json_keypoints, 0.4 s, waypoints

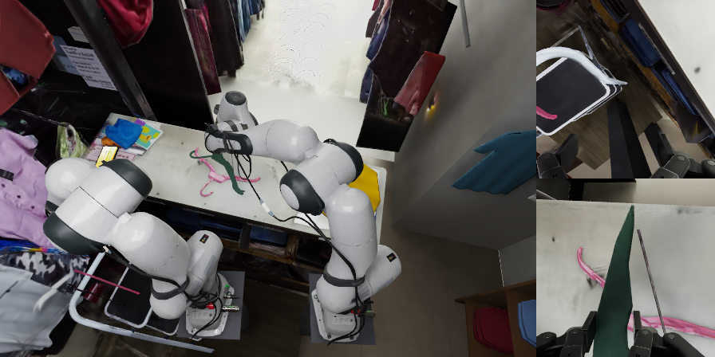R 565 241 165, 13 30 -95, -6 -95 -31, 41. L 282 608 86, -2 -23 -97, 62 -76 17, 85. Camera -171 -3 1184, 50 3 -87, 3 -100 -1
{"right": {"points": [549.6, 205.0, 278.7, 566.4, 270.2, 174.7, 562.9, 212.1, 155.7]}, "left": {"points": [284.1, 636.5, 202.3, 314.6, 568.5, 94.6, 249.2, 648.1, 76.6]}}

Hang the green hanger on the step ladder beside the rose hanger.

{"right": {"points": [530.9, 169.4, 287.9, 553.4, 224.8, 183.3, 548.6, 205.5, 174.3]}, "left": {"points": [328.7, 612.0, 230.7, 349.8, 531.7, 129.8, 298.5, 617.9, 103.6]}}
